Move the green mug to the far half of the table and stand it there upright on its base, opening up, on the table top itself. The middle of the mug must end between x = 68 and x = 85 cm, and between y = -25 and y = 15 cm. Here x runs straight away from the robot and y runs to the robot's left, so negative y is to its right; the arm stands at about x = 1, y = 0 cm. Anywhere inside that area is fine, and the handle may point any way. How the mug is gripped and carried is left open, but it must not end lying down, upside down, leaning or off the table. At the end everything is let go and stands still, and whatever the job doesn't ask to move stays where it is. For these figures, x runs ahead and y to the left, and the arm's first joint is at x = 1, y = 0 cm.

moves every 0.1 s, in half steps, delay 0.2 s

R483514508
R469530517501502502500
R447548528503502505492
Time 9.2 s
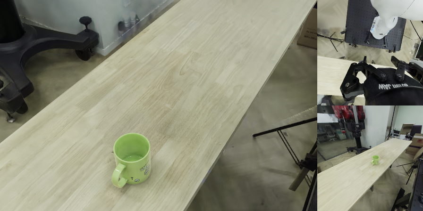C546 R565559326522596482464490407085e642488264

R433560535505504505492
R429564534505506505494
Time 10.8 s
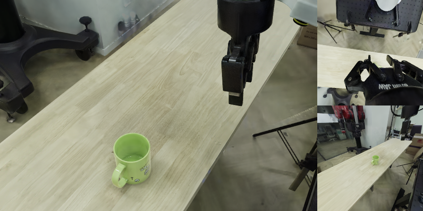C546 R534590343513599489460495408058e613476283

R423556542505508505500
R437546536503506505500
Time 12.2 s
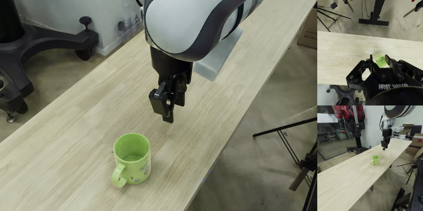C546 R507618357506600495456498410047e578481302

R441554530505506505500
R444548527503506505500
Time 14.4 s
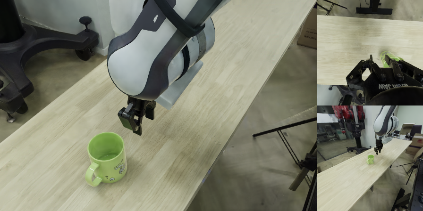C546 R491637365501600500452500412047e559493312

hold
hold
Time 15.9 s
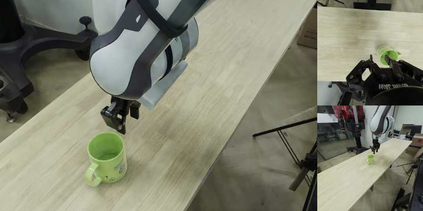C546 R483636365498600500451499413047e556496312

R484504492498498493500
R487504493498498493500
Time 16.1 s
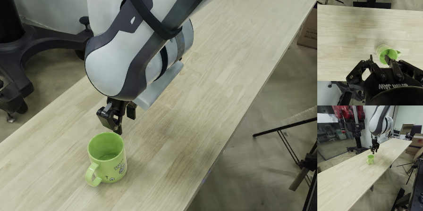C546 R480637365498600500451499413047e555497312

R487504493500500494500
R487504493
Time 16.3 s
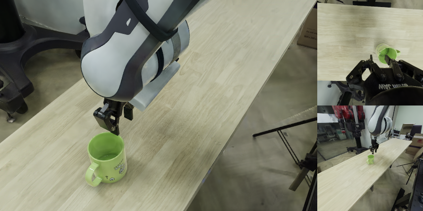C546 R479637365498600500451499413047e554497313

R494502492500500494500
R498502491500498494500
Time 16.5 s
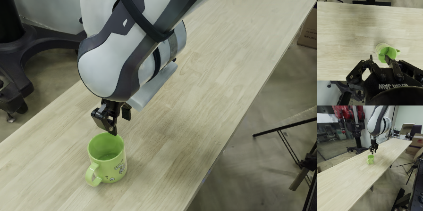C546 R478637365498600500451499413047e554498313

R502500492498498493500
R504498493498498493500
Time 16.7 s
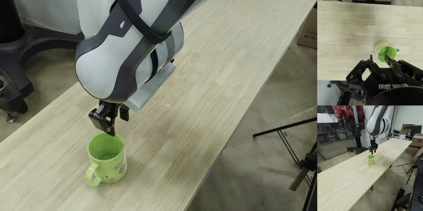C546 R477638365498600500451499413047e553498313

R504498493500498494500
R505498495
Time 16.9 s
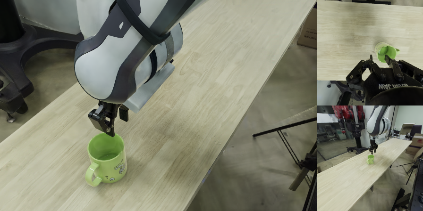C546 R476638365498600500451499413047e553499313

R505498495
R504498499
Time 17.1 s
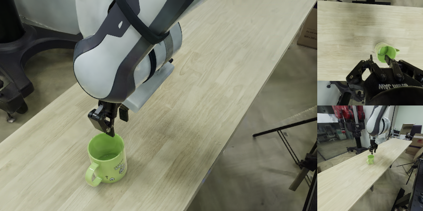C546 R476638364498600500451499413047e553499313

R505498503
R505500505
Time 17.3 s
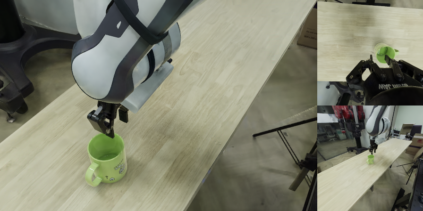C546 R476638363499600499452499412047e553499312

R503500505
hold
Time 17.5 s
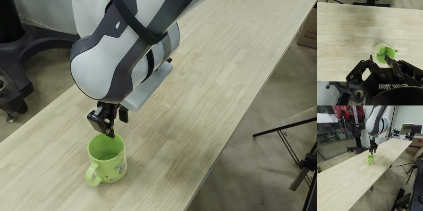C546 R477637363500600499452499412047e552499312

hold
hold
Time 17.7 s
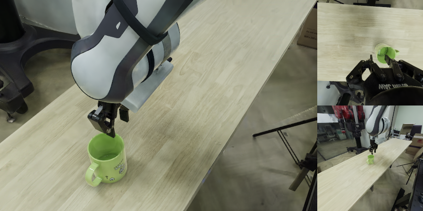C546 R477637364500600500452500412047e552499312

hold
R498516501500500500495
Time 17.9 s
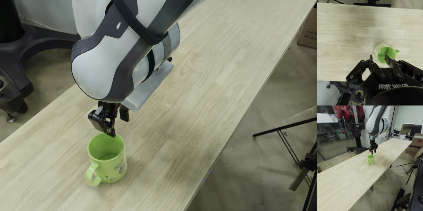C546 R477637364500600500452500412047e552499312

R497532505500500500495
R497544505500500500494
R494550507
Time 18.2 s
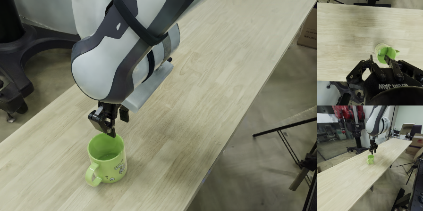C546 R477638364501600500452500412044e552499312

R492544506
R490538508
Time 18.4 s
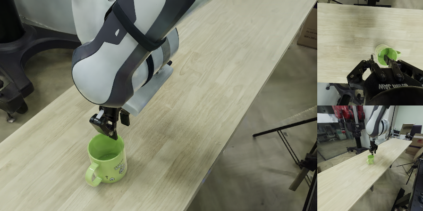C546 R478641364502600499452501412040e551500313

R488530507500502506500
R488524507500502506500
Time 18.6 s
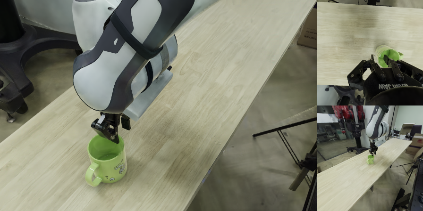C546 R478644364503600499452501412039e549502313

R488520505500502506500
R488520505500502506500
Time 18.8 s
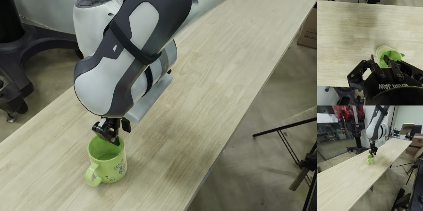C546 R478646364503600499452501412039e548503314

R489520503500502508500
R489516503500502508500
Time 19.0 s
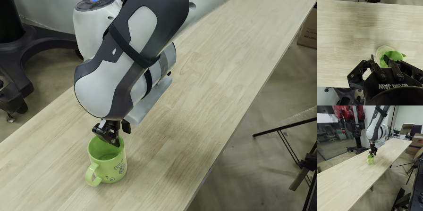C546 R478648364504600499452501412039e547505314

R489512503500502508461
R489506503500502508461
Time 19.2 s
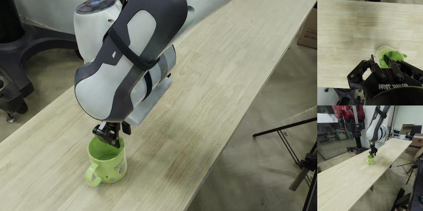C546 R478649364504600500452501412039e547505314

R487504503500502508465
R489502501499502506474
